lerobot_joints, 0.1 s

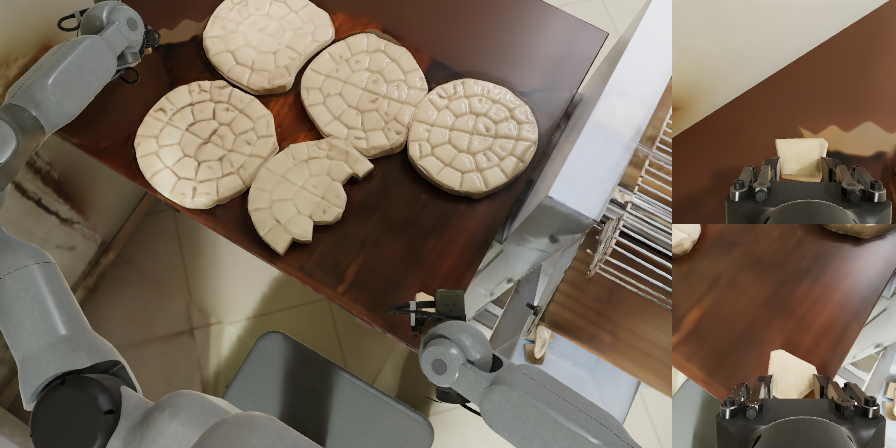R joints 35 42 -88 126 129 -27 52, 401 -80 63, 34 18 -92, 55 -84 4, 42. L joints 142 28 -83 -55 -144 26 -38, 582 704 78, 35 42 -84, 77 -64 0, 45. Camera 133 -38 1217, 27 16 -95, 51 -86 0
{"right_j1.pos": 35.2, "right_j2.pos": 42.3, "right_j3.pos": -88.0, "right_j4.pos": 125.6, "right_j5.pos": 128.9, "right_j6.pos": -26.6, "right_j7.pos": 52.2, "right_grip.pos": 47, "left_j1.pos": 142.1, "left_j2.pos": 27.8, "left_j3.pos": -82.5, "left_j4.pos": -54.7, "left_j5.pos": -143.5, "left_j6.pos": 25.7, "left_j7.pos": -38.2, "left_grip.pos": 50}

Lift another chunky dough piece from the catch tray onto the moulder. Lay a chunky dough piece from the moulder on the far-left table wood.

{"right_j1.pos": 37.0, "right_j2.pos": 45.9, "right_j3.pos": -89.0, "right_j4.pos": 123.6, "right_j5.pos": 127.6, "right_j6.pos": -28.7, "right_j7.pos": 48.6, "right_grip.pos": 45, "left_j1.pos": 142.1, "left_j2.pos": 27.8, "left_j3.pos": -82.5, "left_j4.pos": -54.7, "left_j5.pos": -143.5, "left_j6.pos": 25.7, "left_j7.pos": -38.2, "left_grip.pos": 49}
